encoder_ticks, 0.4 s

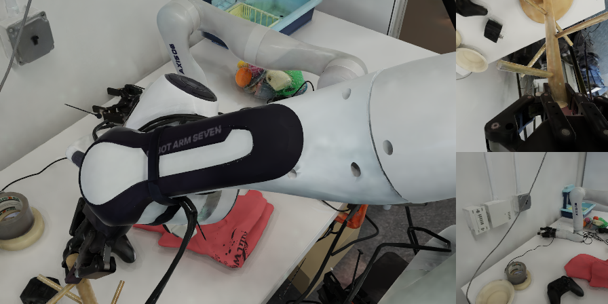R joints 7 -25 27 -150 60 144 -82, 389 311 328, 20 54 -82, -94 33 -1, 24. Camera -79 414 974, 55 -47 -69, -65 -76 0
2124,1765,2352,336,2729,3686,1115,24

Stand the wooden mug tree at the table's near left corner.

2128,1783,2349,350,2731,3685,1112,0
